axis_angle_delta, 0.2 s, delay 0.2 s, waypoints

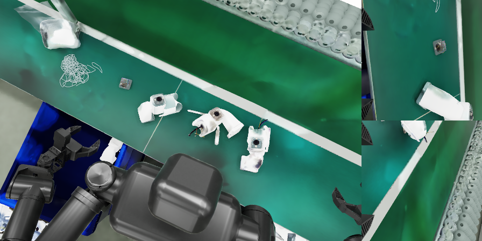R 269 -537 619, 70 42 -58, 52 -85 0, 94. L 128 430 497, 72 -20 -67, -25 -97 2, 94. Camera 85 20 1554, 20 7 -98, 34 -94 0

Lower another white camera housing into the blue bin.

left position: 8.4 -6.6 -2.4; rotation: -0.48 -0.59 -0.65 23.7; gripper: 9.4
